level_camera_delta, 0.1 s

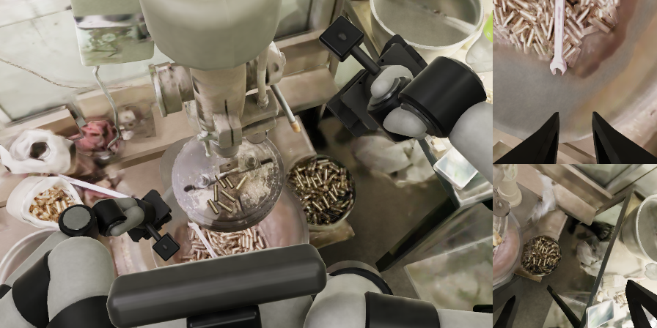R 174 584 404, -10 80 59, 70 -37 61, 89. L -190 1021 333, 28 94 16, -74 32 -59, 28. Camera 1203, 0 91 42, 100 0 0

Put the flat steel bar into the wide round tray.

R500500500500500500499 L490493505500496501502
